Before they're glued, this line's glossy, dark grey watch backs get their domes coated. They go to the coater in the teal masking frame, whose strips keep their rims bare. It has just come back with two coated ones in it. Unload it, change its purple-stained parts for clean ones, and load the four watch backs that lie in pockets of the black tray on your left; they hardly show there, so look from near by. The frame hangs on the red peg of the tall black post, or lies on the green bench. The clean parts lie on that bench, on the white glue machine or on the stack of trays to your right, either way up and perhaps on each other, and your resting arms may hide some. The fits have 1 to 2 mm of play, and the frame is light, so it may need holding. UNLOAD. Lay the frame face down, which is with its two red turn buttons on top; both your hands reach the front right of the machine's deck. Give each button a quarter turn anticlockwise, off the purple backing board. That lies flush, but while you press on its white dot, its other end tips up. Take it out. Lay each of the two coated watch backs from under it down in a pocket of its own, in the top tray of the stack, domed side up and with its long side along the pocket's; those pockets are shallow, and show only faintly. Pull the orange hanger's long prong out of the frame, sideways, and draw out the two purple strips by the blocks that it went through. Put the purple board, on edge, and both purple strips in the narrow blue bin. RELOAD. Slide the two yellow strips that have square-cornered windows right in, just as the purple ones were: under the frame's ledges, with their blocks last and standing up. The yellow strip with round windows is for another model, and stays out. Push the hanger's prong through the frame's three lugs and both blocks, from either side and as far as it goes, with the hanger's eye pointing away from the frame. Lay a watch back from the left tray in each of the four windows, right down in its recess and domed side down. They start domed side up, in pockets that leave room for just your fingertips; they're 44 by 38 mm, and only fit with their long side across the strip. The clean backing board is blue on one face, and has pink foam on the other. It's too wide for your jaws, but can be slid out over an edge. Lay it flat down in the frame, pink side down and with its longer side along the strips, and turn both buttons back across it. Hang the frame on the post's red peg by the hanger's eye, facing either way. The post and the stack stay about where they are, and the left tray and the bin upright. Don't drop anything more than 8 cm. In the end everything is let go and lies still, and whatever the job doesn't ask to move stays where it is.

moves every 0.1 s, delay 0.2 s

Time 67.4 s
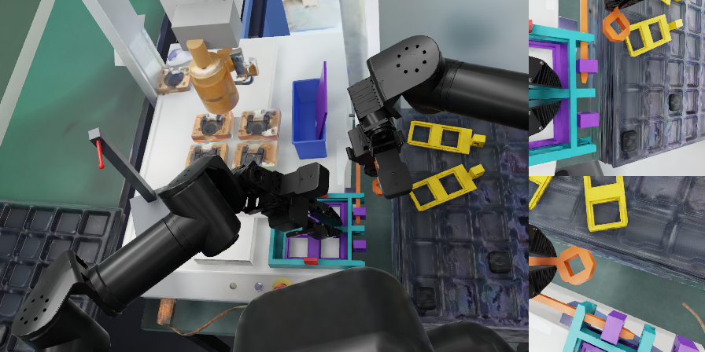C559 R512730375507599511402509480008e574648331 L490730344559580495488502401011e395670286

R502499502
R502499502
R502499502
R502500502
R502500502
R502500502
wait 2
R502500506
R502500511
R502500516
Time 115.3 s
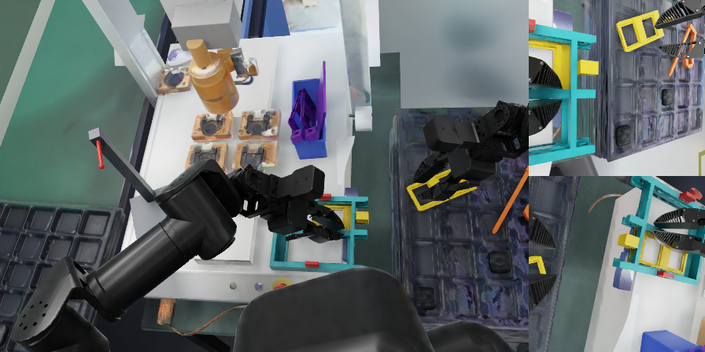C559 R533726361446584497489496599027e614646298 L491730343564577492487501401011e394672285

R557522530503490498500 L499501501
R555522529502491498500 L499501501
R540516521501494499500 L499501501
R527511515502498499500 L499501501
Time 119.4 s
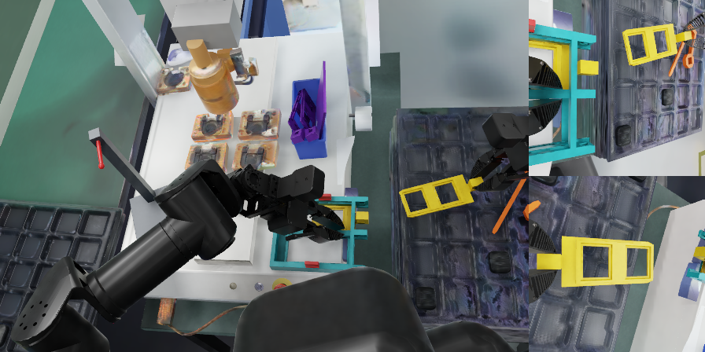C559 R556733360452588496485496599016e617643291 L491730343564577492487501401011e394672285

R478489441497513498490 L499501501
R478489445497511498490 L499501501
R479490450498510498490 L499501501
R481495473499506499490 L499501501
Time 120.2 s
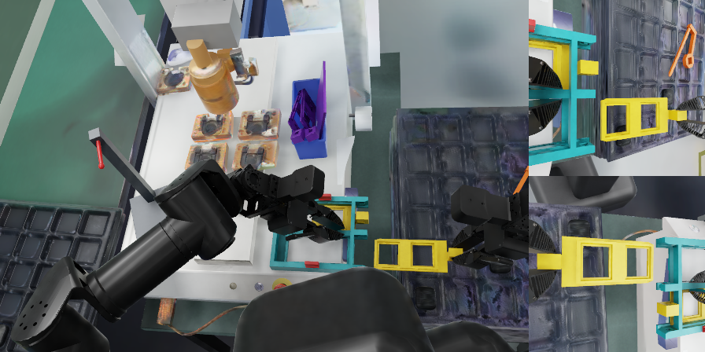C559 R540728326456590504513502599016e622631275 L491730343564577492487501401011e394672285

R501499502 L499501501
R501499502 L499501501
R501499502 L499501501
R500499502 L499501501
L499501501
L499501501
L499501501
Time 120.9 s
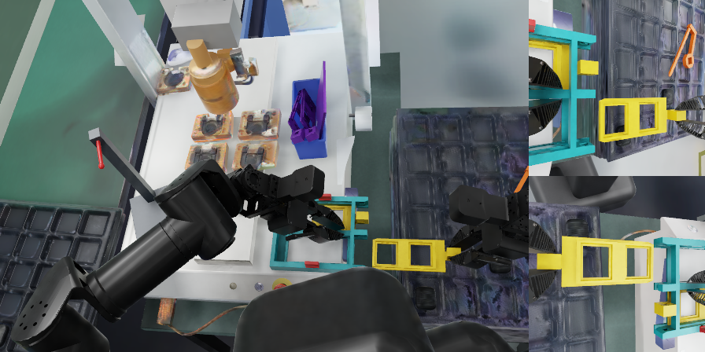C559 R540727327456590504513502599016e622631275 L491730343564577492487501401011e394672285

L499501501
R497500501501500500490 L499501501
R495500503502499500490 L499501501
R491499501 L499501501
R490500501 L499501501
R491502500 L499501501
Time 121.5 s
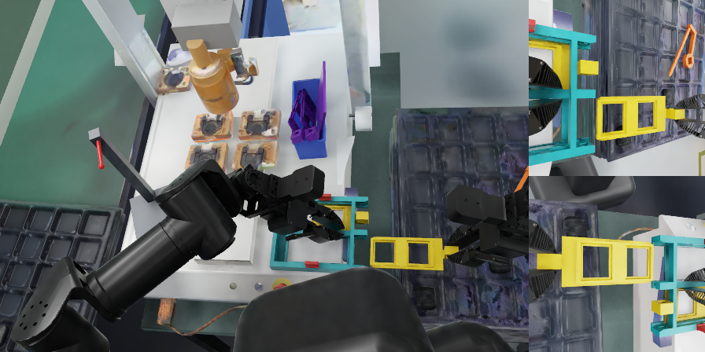C559 R539727328456589506513500599016e622632276 L491730343564577492487501401011e394672285

R494504500 L499501501
R495505500 L499501501
R495506501 L499501501
R494505501 L499501501
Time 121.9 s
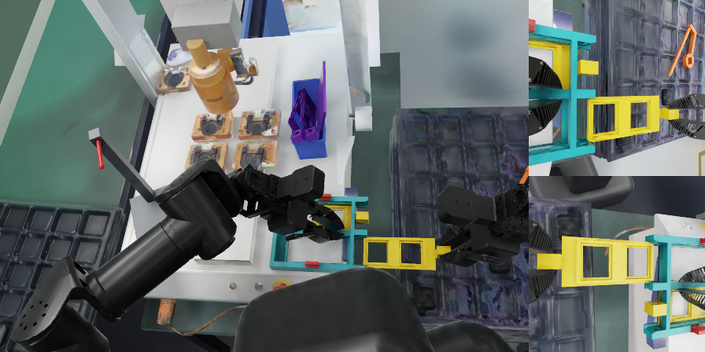C559 R536728328456589506512499599016e621634279 L491730343564577492487501401011e394672285

R492503501499500499490 L499501501
R490501501 L499501501
R488500501 L499501501
R489499501 L499501501
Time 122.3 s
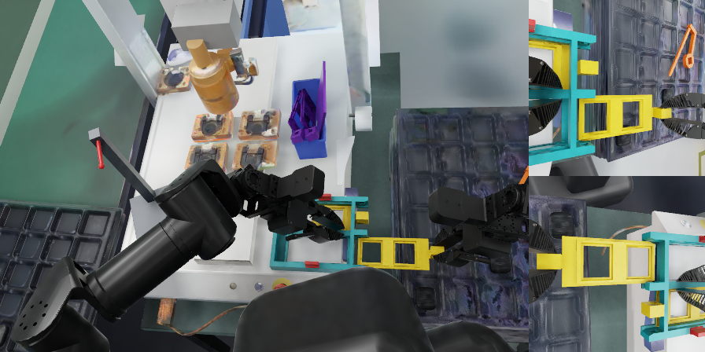C559 R533730329456590505512500599016e620637283 L491730343564577492487501401011e394672285

R489499501 L499501501
R493500501 L499501501
R497500500 L499501501
L499501501
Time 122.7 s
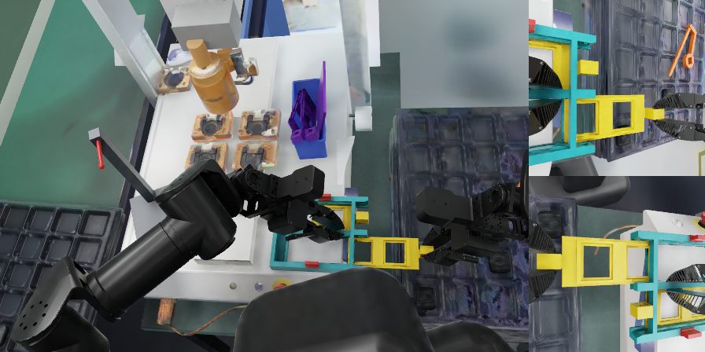C559 R529730329456590505512500599016e619639287 L491730343564577492487501401011e394672285

L499501501
L499501501
L499501501
L499501501
L499501501
R495500501 L499501501
R490500501 L499501501
R485500502 L499501501
R482501502 L499501501
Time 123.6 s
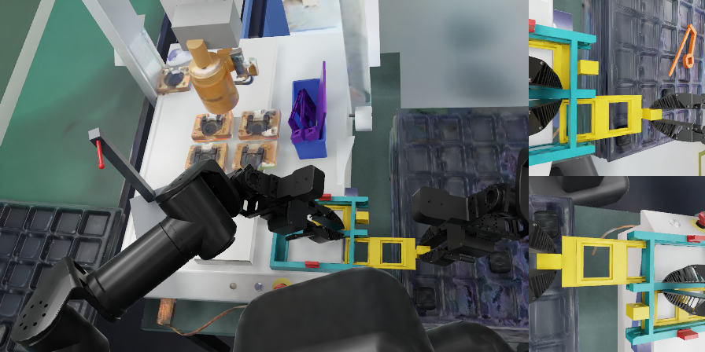C559 R528730329456590505512500599016e619640288 L491730343564577492487501401011e394672285

R479501503 L499501501
R477501503 L499501501
R475500504 L499501501
R475500504501500501490 L499501501
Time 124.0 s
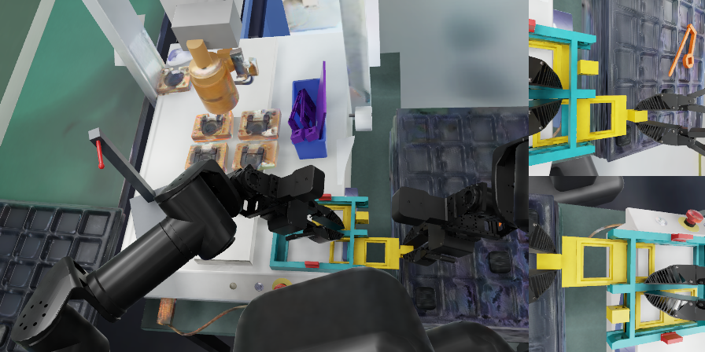C559 R519730330456590505512500599016e614645296 L491730343564577492487501401011e394672285

R475501504 L499501501
R475501503 L499501501
R476501503 L499501501
R477501503 L499501501
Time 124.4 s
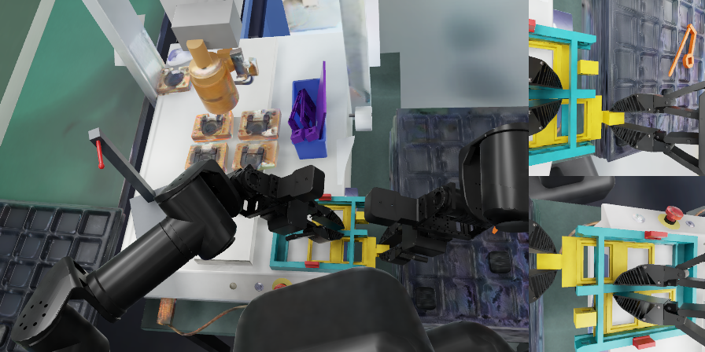C559 R509731332456589506513499599016e608651305 L491730343564577492487501401011e394672285

R483500503500500501490 L499501501
R489500502 L499501501
R495500501 L499501501
R498500501 L499501501
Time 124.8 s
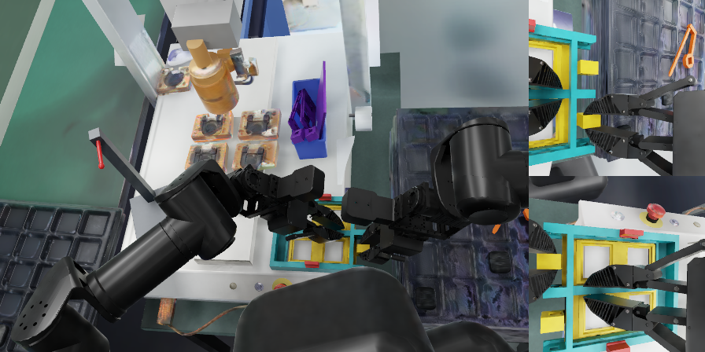C559 R501731333455589506512499599016e602655311 L491730343564577492487501401011e394672285

R498500501500500501514 L499501501
R498500501500500501512 L499501501
R499500501500500501510 L499501501
L499501501
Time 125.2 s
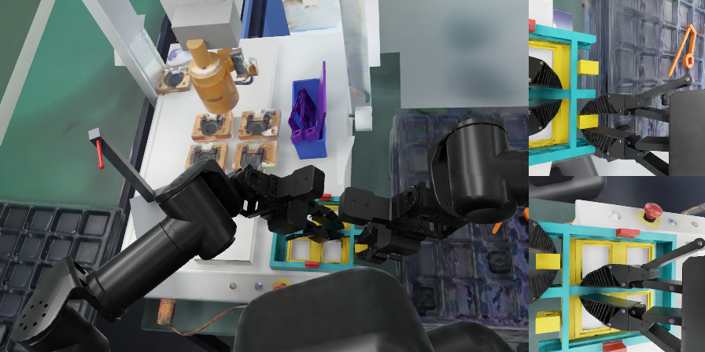C559 R500731333455589506512499599020e601655312 L491730343564577492487501401011e394672285

L499501501
L499501501
L499501501
L499501501
L499501501
L499501501
L499501501
L499501501
L499501501
L499501501
L499501501
R504494499 L499501501
R508487499 L499501501
R523483503502494497500 L499501501
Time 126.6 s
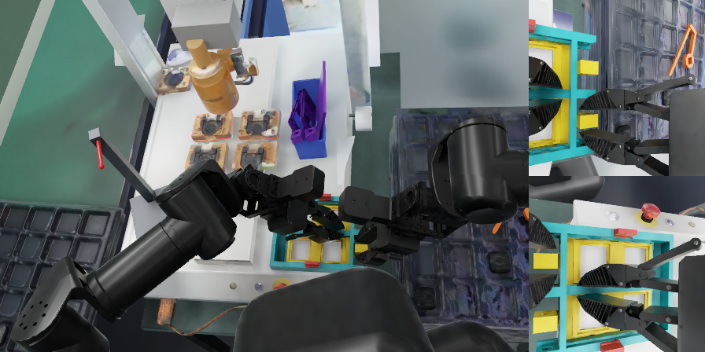C559 R500730333454589506512500599026e602654311 L491730343564577492487501401011e394672285

R538484507505487494500 L499501501
R546495511507483491500 L499501501
R530502505504487493500 L499501501
R533507504504486493500 L499501501
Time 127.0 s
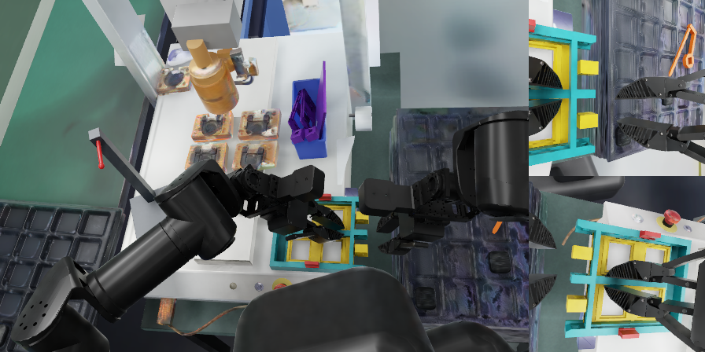C559 R512725336460591505500494600027e608648306 L491730343564577492487501401011e394672285

R525505505504488495500 L499501501
R538510505503486492493 L499501501
R550510513507478489493 L499501501
R562514516508478487495 L499501501
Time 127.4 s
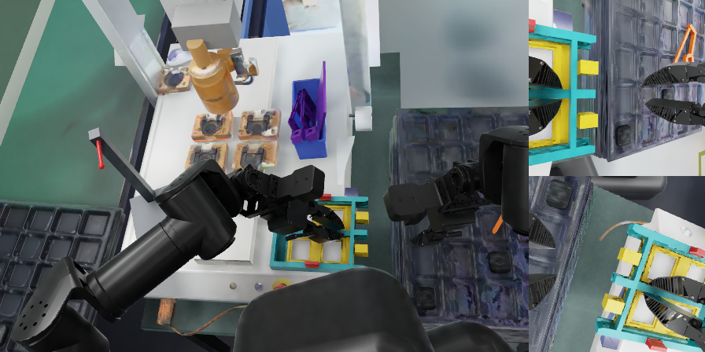C559 R525727339468595505478488597026e614644298 L491730343564577492487501401011e394672285

R561514515507477487500 L499501501
R562515516507477487500 L499501501
R561514517508477487500 L499501501
R562513516508477487500 L499501501
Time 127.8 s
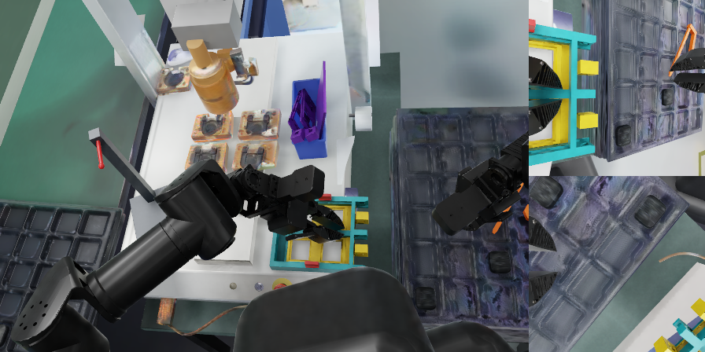C559 R549732346483598508442483580021e619640288 L491730343564577492487501401011e394672285

R561513516508477487500 L499501501
R558512517507478488500 L499501501
R553510516507480489500 L499501501
R539506512505487492500 L499501501
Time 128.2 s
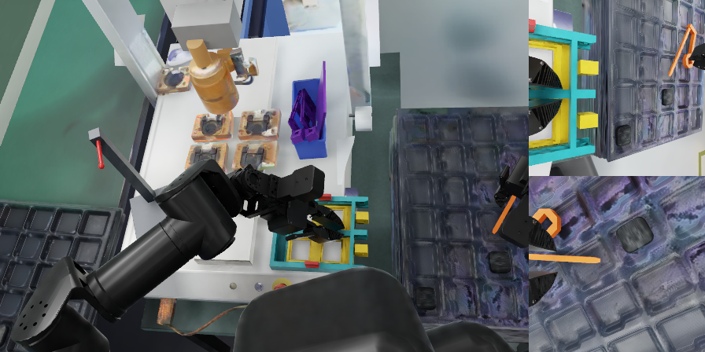C559 R574737353498598518415489551021e621638283 L491730343564577492487501401011e394672285

R524504506502492495500 L499501501
R510501504502496498500 L499501501
R502500501 L499501501
L499501501
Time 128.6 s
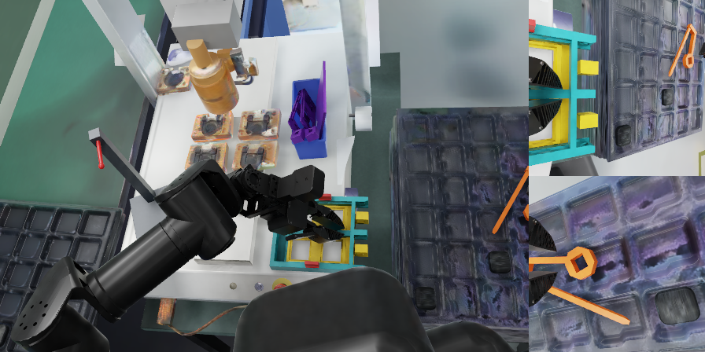C559 R588740358504597524406495534021e621638282 L491730343564577492487501401011e394672285

L499501501
L499501501
L499501501
L499501501
L499501501
R501505502499500500500 L499501501
R502511505 L499501501
R502518506498499500500 L499501501
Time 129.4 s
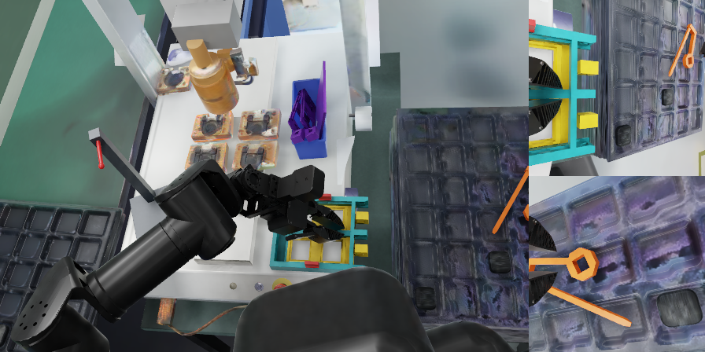C559 R588740358504597525406495534021e621638282 L491730343564577492487501401011e394672285

R503522506 L499501501
R503517504 L499501501
R502510502 L499501501
R501504501500500500479 L499501501
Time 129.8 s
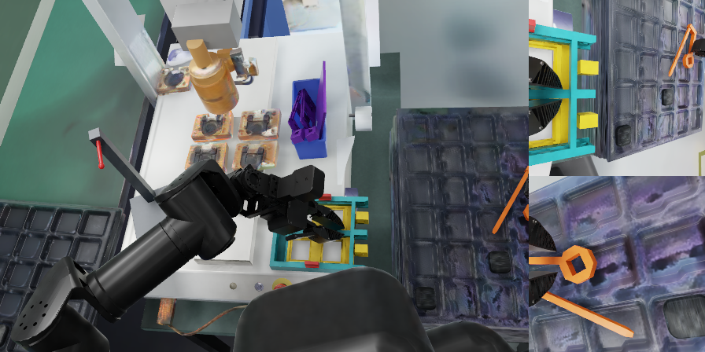C559 R589747360503597523406496533021e619640286 L491730343564577492487501401011e394672285

R500502500500500500479 L499501501
R500501500500501500487 L499501501
R501501500500500500493 L499501501
R501501500500500500493 L499501501
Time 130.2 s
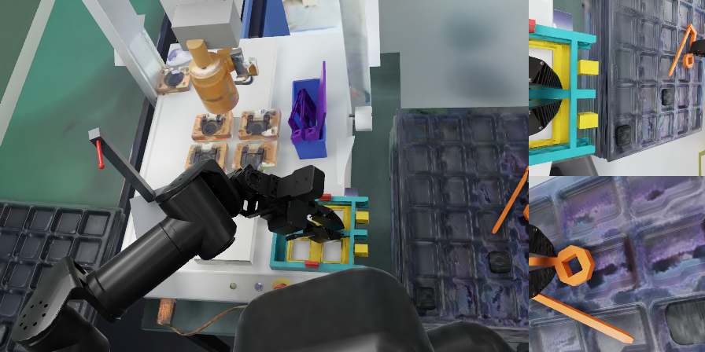C559 R589748361503597523406496533008e619641287 L491730343564577492487501401011e394672285

R500500500500500500493 L499501501
L499501501
L499501501
L499501501
L499501501
L499501501
L499501501
L499501501
L499501501
R501493500 L499501501
R501486500 L499501501
R490473507500498500493 L499501501
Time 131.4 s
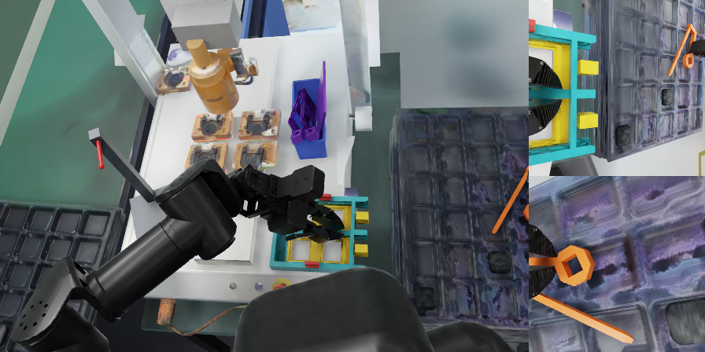C559 R589748361504597523406496533008e619641287 L491730343564577492487501401011e394672285

R479465514500496500493 L499501501
R463470527501493500493 L499501501
R453480534500491500493 L499501501
R448485536500491500493 L499501501
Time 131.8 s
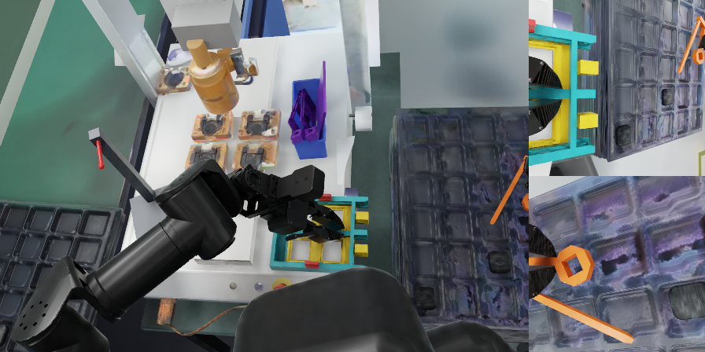C559 R584738364504598522405497530009e618641289 L491730343564577492487501401011e394672285

R451484537500491499493 L499501501
R449485533499490499493 L499501501
R448486532500490500493 L499501501
R446488527500490500493 L499501501
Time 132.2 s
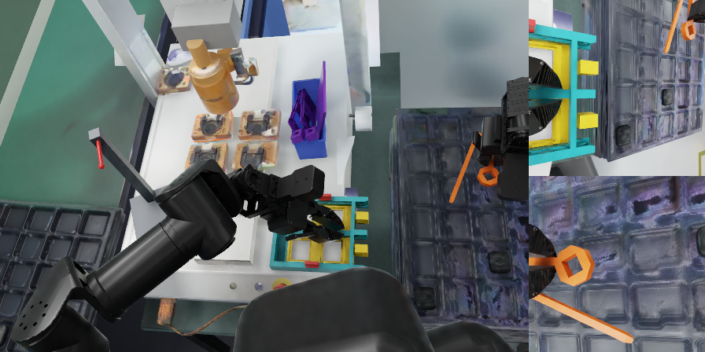C559 R563733377503598520401499516009e608646305 L491730343564577492487501401011e394672285

R444489524499489499493 L499501501
R441492517499488499493 L499501501
R441495512499488499493 L499501501
R445498507499488499493 L499501501
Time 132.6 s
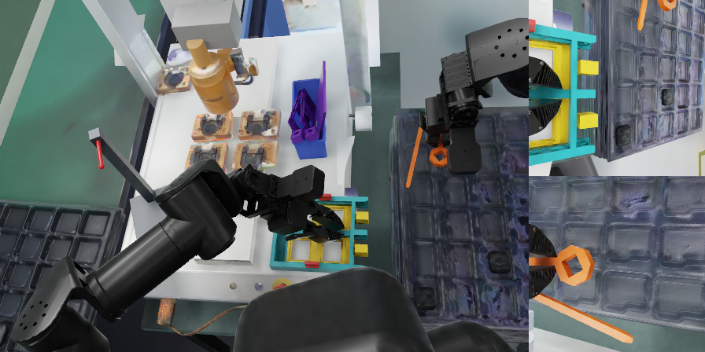C559 R540729388500598519400500500009e592648321 L491730343564577492487501401011e394672285

R448498506499488499493 L499501501
R470503500500493499493 L499501501
R488508494 L499501501
R499508494 L499501501
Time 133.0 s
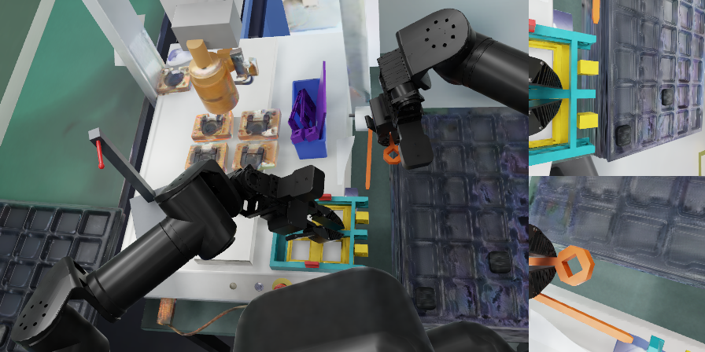C559 R518728390499598518401502484009e576649330 L491730343564577492487501401011e394672285

R499503497 L499501501
L499501501
L499501501
L499501501
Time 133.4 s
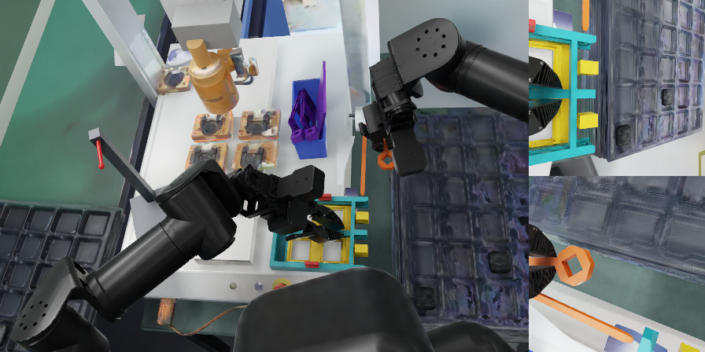C559 R517731389499598518401502483009e575650330 L491730343564577492487501401011e394672285

L499501501
L499501501
L499501501
R499499497500499501493 L499501501
R498499494 L499501501
R498500492 L499501501
R498501490 L499501501
R498500490 L499501501
R498500491 L499501501
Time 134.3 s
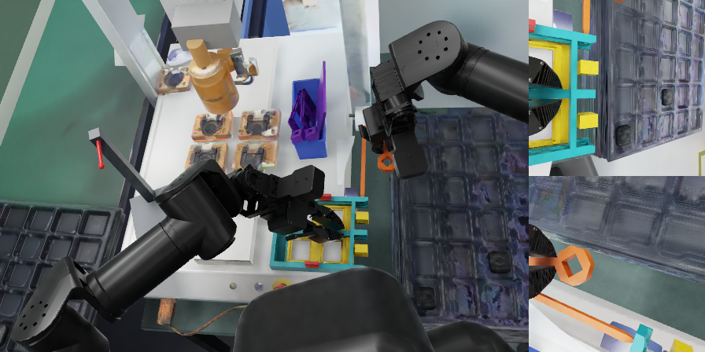C559 R516730387498598518402502482009e577650330 L491730343564577492487501401011e394672285

R498501494 L499501501
R498501495 L499501501
R498501496 L499501501
R498501496 L499501501
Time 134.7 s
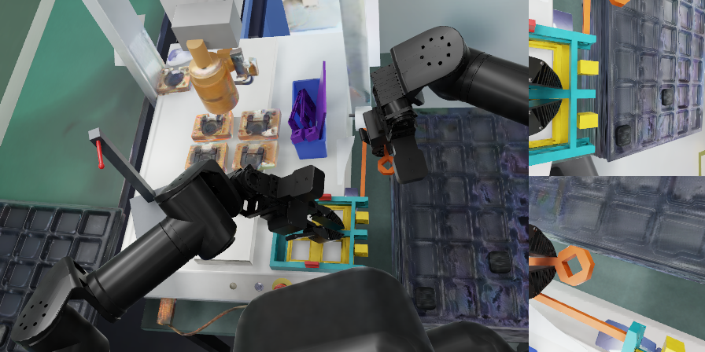C559 R516730385499598519401502483009e578651329 L491730343564577492487501401011e394672285

R498501496 L499501501
R498501496 L499501501
R498501496 L499501501
R498501497 L499501501
R499501497 L499501501
R499501497 L499501501
R498501496 L499501501
R498501495 L499501501
R498501494 L499501501
R497501493 L499501501
R497502493 L499501502
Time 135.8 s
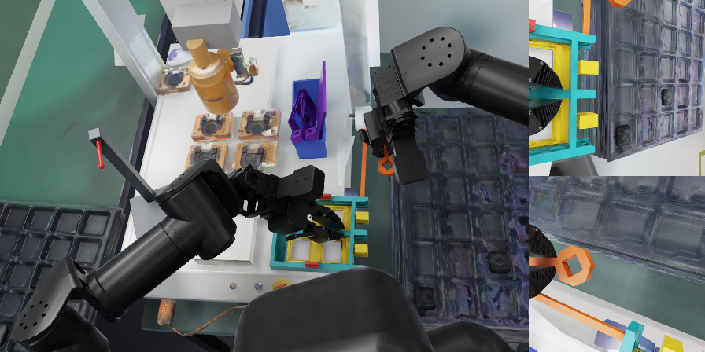C559 R516730385499598519401502483008e579651329 L491730343564577492487501401011e394672285

R499502496 L499501502
R500501498 L499501501
R500500498 L499501501
R500500498 L499501502
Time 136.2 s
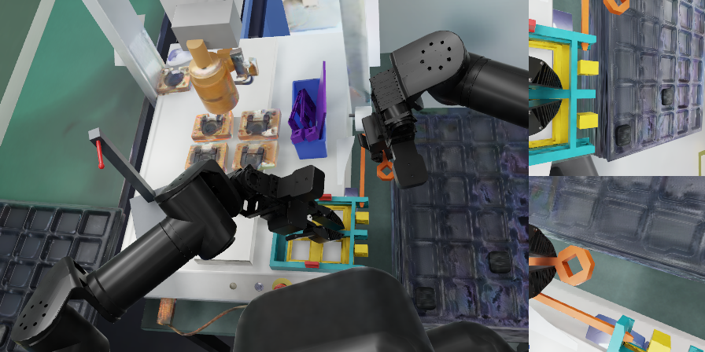C559 R515730382498598518402501482008e579651328 L491730343564577492487501401011e394672285

R500500498 L499501502
R500500498 L499501501
R500501498 L499501501
R500501498 L499501502
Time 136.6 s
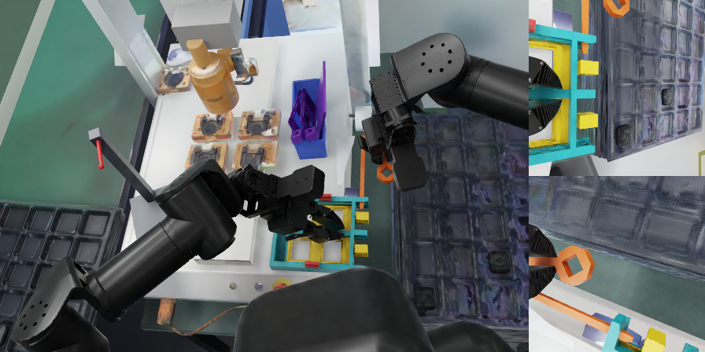C559 R515730381498598518402501482008e580651328 L491730343564577492487501401011e394672285

R500500498 L499501502
R500500498 L499501501
R500500498 L499501501
R500500498 L499501502
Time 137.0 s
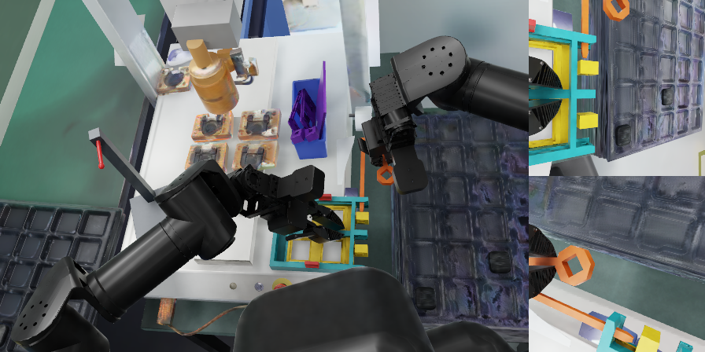C559 R515730380498598518402501482008e581651328 L491730343564577492487501401011e394672285

R500500498 L499501502
R500500499 L499501501
R500500499 L499501501
R500500499 L499501502
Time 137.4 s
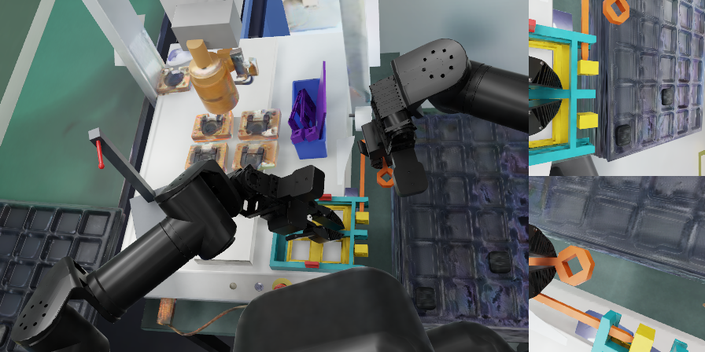C559 R515730379498598518402501482008e581651327 L491730343564577492487501401011e394672285

R500500498 L499501502
R500500498 L499501501
R500500498 L499501501
R500500498 L499501502
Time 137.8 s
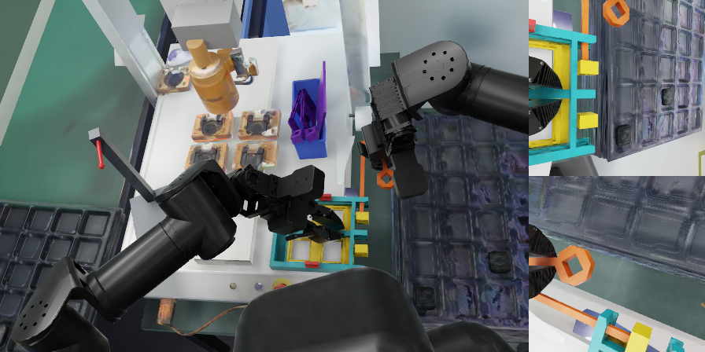C559 R515730378498598518402501482008e582652327 L491730343564577492487501401011e394672285

R500500498 L499501502
L499501501
R500500499 L499501501
R500500498 L499501502
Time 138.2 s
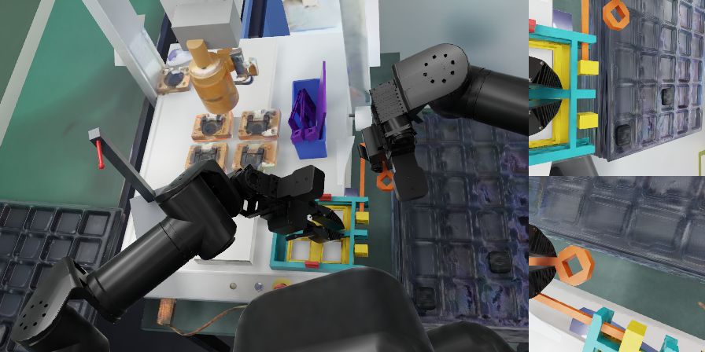C559 R515730377498598518402501482008e583652327 L491730343564577492487501401011e394672285

R500500498 L499501502
R500500498 L499501501
R500500498 L499501501
R500500498 L499501502
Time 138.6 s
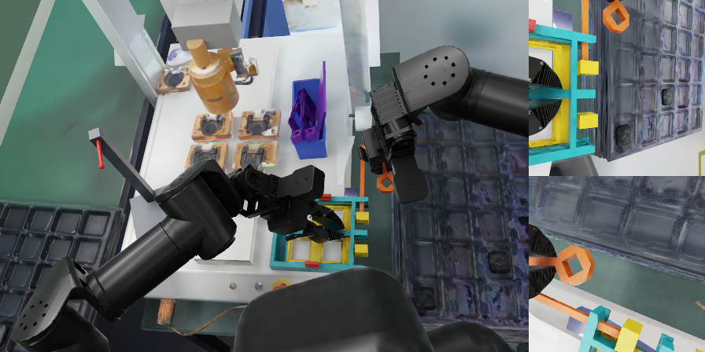C559 R515730376498598518402501482008e583652326 L491730343564577492487501401011e394672285

L499501502
R500500499 L499501501
R500500498 L499501501
R500500498 L499501502
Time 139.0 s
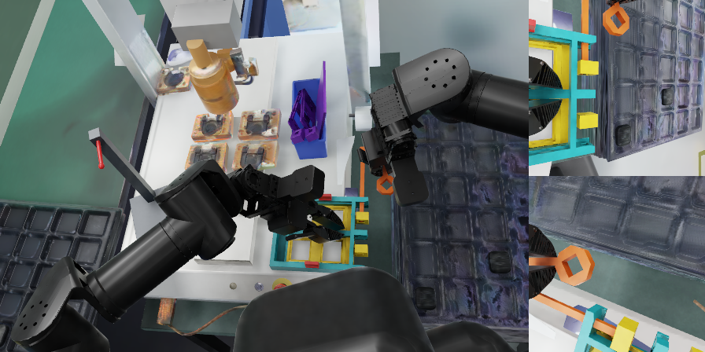C559 R514730375498598518402501482008e584652326 L491730343564577492487501401011e394672285

R500500498 L499501502
R500499498 L499501501
R500499498 L499501501
L499501502
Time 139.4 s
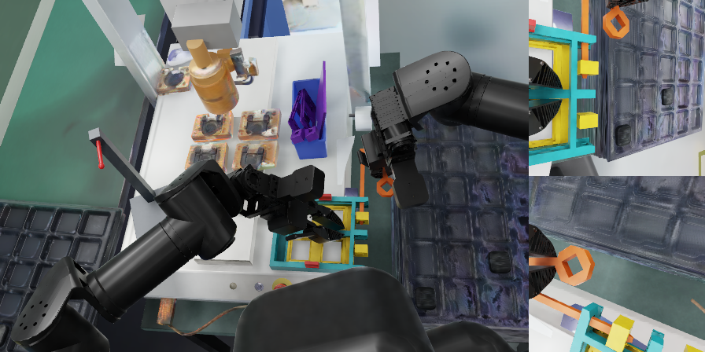C559 R514730373498598518402501482008e584652326 L491730343564577492487501401011e394672285

R500500499 L499501502
R500500499 L499501501
R500500498 L499501501
R500500498 L499501502
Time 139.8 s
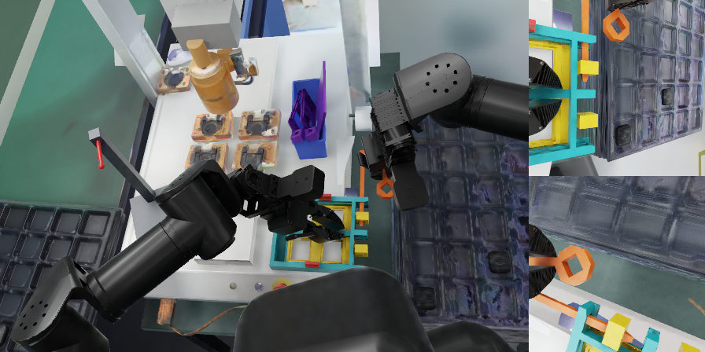C559 R514730372498598518402501482008e585652325 L491730343564577492487501401011e394672285

R500500498 L499501502
R500500499 L499501501
L499501501
L499501502
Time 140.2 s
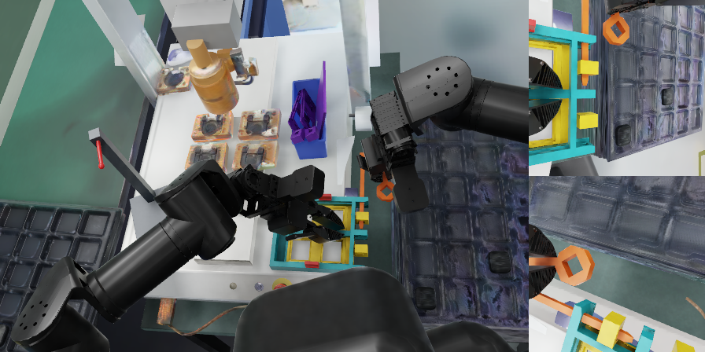C559 R514730371498598518402501482008e585652325 L491730343564577492487501401011e394672285

L499501502
L499501501
L499501501
L499501502
L499501502
L499501501
R500499498499500499493 L499501501
R500499495499501498493 L499501502
R499500492 L499501502
R498500489 L499501501
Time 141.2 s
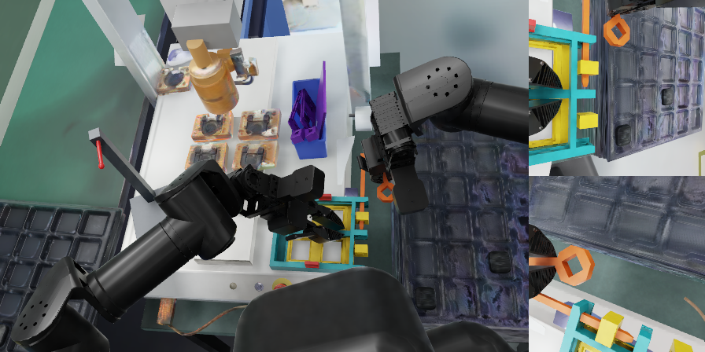C559 R514730371499598517402502483008e585652325 L491730343564577492487501401011e394672285

R498501487 L499501501
R498501487 L499501502
R498501488 L499501502
R496501486 L498501502
